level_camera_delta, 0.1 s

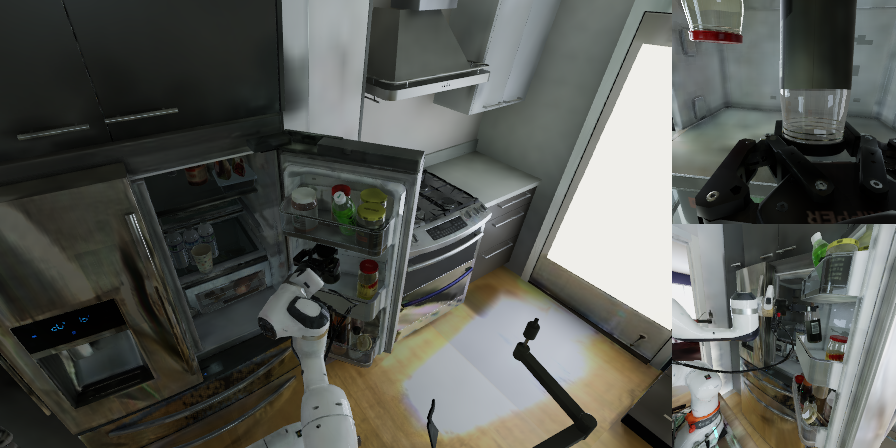R -28 737 895, 43 -3 90, -90 2 43, 64. Camera 1295, 0 58 82, 100 0 0

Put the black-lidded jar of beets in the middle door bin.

R513512543498502504459
